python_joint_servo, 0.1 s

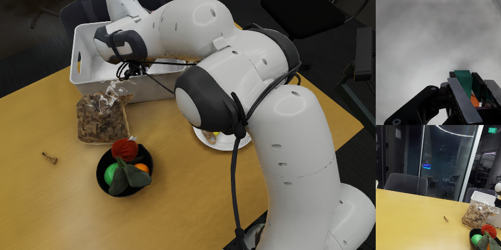R joints -7 40 1 -82 -1 123 -27, 714 -71 35, -1 1 -100, -36 93 1, 22. Camera 127 204 763, 37 -32 -87, -66 -75 0
arm.servo_j([-0.115, 0.700, 0.017, -1.436, -0.015, 2.139, -0.463])
arm.gripper.move(0.022)

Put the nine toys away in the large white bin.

arm.servo_j([-0.114, 0.695, 0.008, -1.438, -0.024, 2.147, -0.454])
arm.gripper.move(0.004)
